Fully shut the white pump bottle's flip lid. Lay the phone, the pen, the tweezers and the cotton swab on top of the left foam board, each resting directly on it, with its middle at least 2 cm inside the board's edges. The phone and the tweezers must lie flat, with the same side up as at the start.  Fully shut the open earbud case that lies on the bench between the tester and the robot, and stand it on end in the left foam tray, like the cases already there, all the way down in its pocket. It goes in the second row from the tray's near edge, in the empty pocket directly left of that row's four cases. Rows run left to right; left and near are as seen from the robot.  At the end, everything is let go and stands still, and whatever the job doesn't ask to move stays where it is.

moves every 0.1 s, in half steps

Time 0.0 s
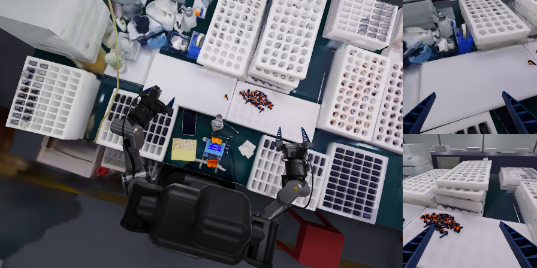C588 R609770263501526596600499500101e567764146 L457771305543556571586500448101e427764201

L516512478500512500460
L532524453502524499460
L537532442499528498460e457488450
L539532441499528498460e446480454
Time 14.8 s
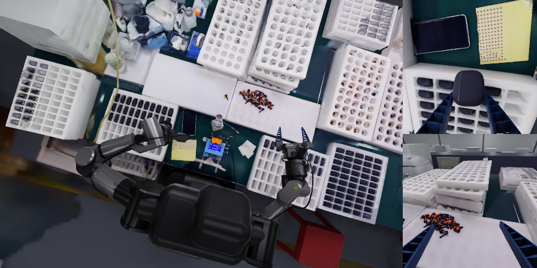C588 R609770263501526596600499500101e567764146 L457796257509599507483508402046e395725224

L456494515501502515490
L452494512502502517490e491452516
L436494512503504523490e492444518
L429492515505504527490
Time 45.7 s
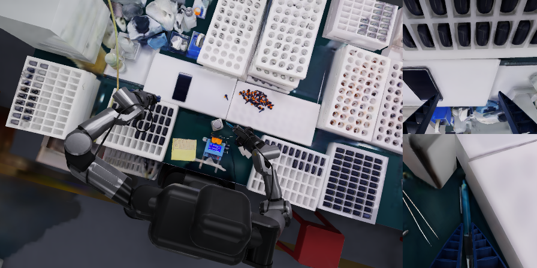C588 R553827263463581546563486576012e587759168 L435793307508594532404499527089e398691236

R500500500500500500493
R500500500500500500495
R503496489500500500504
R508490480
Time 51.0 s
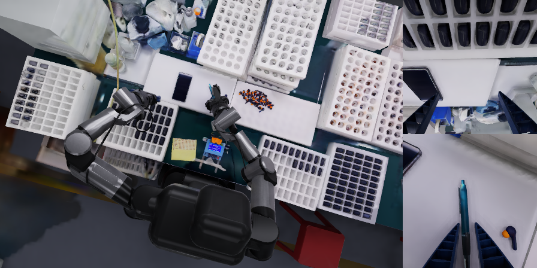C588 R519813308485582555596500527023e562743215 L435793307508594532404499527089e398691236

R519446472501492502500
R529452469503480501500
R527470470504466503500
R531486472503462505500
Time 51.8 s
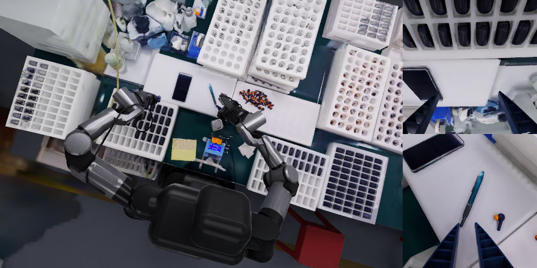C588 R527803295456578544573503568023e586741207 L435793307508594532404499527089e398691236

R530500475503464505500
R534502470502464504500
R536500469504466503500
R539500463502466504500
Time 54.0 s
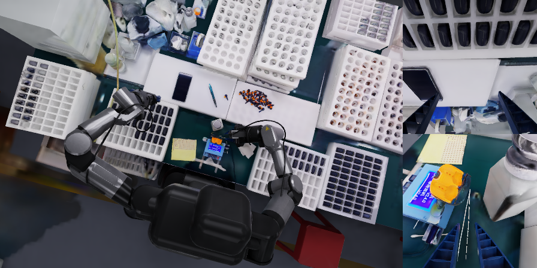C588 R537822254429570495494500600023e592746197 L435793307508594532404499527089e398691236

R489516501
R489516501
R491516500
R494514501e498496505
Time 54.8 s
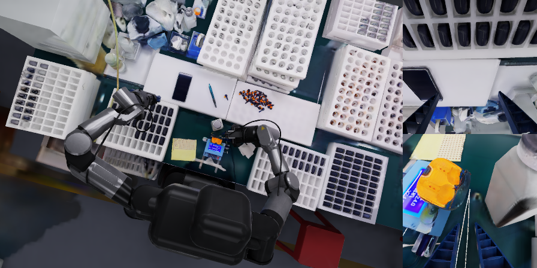C588 R533827254429570495494500600023e589746199 L435793307508594532404499527089e398691236

R498506501
hold
hold
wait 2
R500500500502500499494
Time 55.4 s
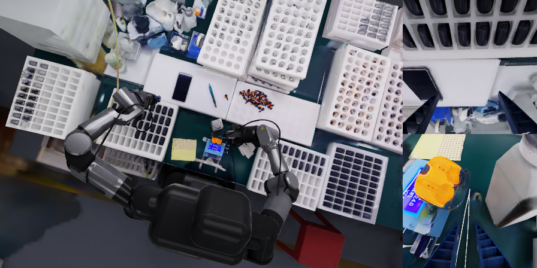C588 R533827254429570495493500600022e588746199 L435793307508594532404499527089e398691236

R500500500502500499494
R502500499499500498488
R502500499499502498490
R500500500500500500492
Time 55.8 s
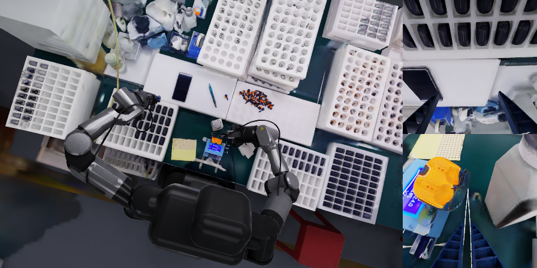C588 R533827254429571496494500600009e589746199 L435793307508594532404499527089e398691236

R500500500500500500494
R500500500500500500495
R500500500500500500495
R500500500500500500504
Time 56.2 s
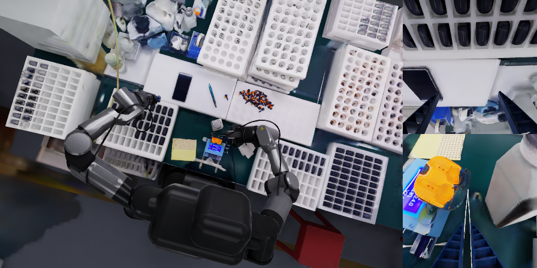C588 R533828254429571496494500600009e589746199 L435793307508594532404499527089e398691236

hold
hold
hold
R509498500500506500500
R520494499500512500500
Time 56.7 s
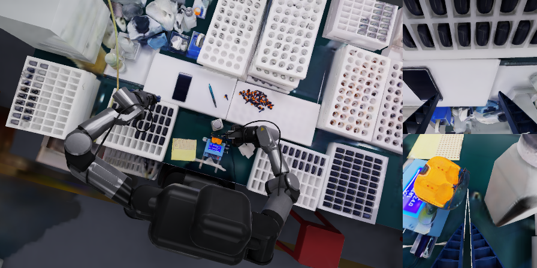C588 R534827254429571498496500600009e590747197 L435793307508594532404499527089e398691236

R538496498500524500500
R545500499500536500500
R549502494500540500500
R547502491500538500500
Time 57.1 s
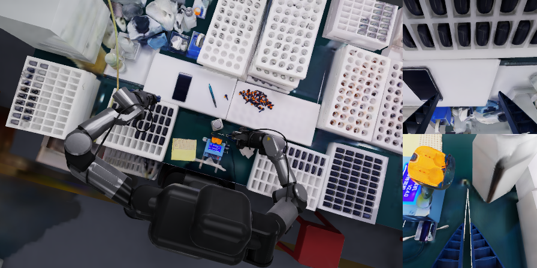C588 R543827254431571515521500598009e599746186 L435793307508594532404499527089e398691236

R546468498500530500500
R546434505498520501500
R549422544503514501500
R548426572502514499500
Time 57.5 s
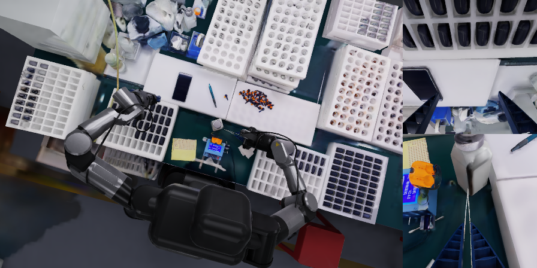C588 R552815259434571525536501593009e605742180 L435793307508594532404499527089e398691236

R521440582502512499500
R497456574502510499500e485496544
R481466567500508500500e478502544
R487476543
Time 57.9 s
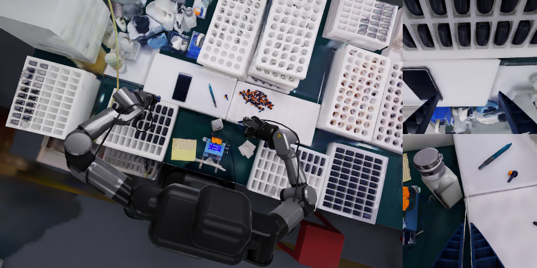C588 R552808271436571529542501591009e604740188 L435793307508594532404499527089e398691236

R472482537503504501500
R453488539500506500500
R436484546501506502500
R455488531
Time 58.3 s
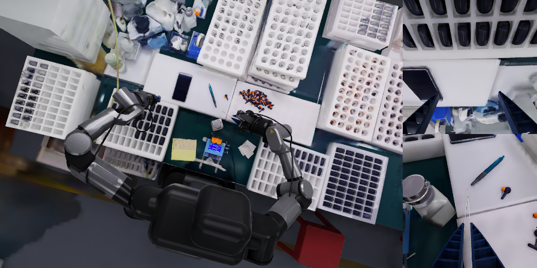C588 R544805280437571532546500589009e599740194 L435793307508594532404499527089e398691236

R455492526500502500500
R445494532500506500500
R429490538
R451494524
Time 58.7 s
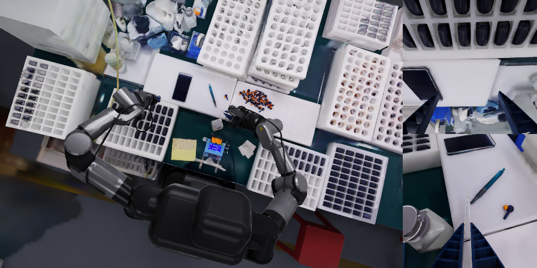C588 R534804285438571534548500588009e595741199 L435793307508594532404499527089e398691236

R451496524500504500500
R444498530500506500500
R427496532502502499500
R451496524
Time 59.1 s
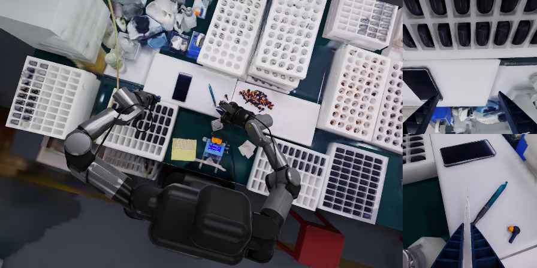C588 R524804291439571536551500586009e588741205 L435793307508594532404499527089e398691236

R449500523500502500500e458508520
R444506530500506500500e447510524
R431504528499506503500
R450502522
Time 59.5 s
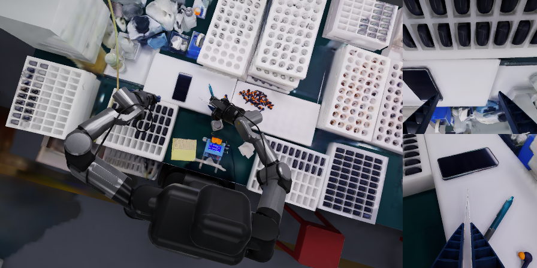C588 R512804296440571538554500584009e578743210 L435793307508594532404499527089e398691236

R469516514
R482526512500502500500
R486530508
R487524505500502500500
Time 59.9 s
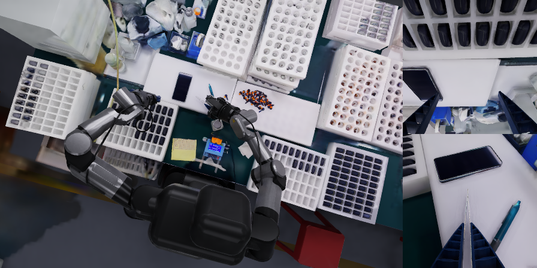C588 R508809298441571539555500584009e573743212 L435793307508594532404499527089e398691236

R488518504
R490514503
R493512504
R493510504500502500500
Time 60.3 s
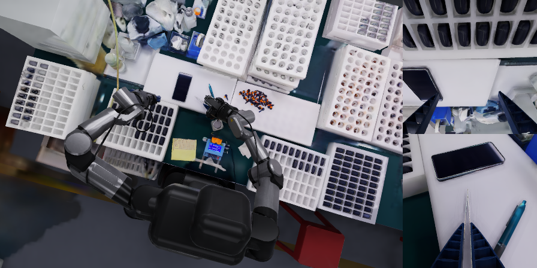C588 R507812299441571539555500583009e570744213 L435793307508594532404499527089e398691236

R493510504
R492512502
R494508501
R496502502e503492505
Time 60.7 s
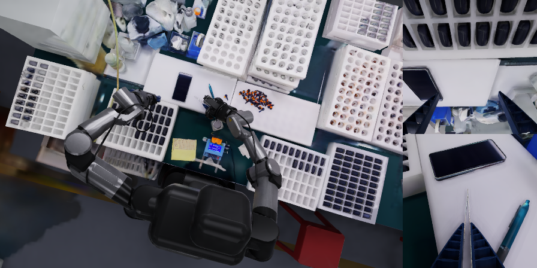C588 R505814299441571540556500583009e568744213 L435793307508594532404499527089e398691236

Re506492506
R504502503
hold
hold
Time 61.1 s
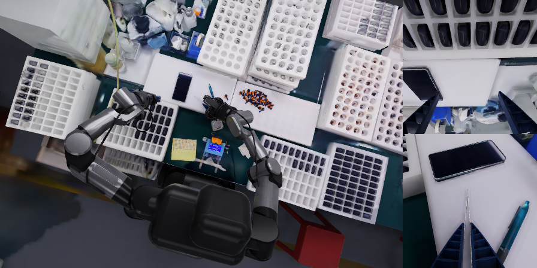C588 R506814300442571540556500583009e568743214 L435793307508594532404499527089e398691236

hold
hold
R499500498500500500514
R499500498500500500512
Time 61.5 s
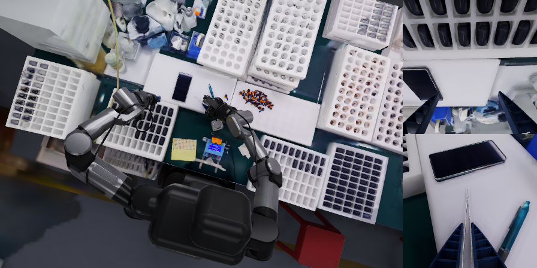C588 R505814299442571540556500583012e568743214 L435793307508594532404499527089e398691236

R500500500500500500508
hold
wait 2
R508474489500502500500
R515448476499504498500
